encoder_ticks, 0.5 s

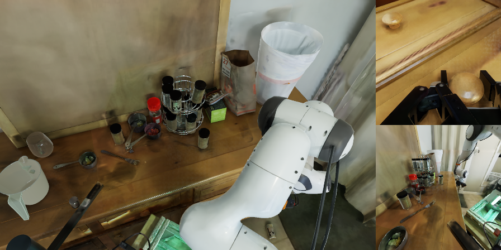R joints -6 51 -11 -119 69 121 -114, 435 6 -196, -4 75 -66, -58 53 62, 46. Camera -186 25 898, 56 28 -78, 46 -89 2
1978,2630,1919,698,2837,3428,750,46

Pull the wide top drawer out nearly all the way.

1969,2618,1906,672,2830,3428,729,18
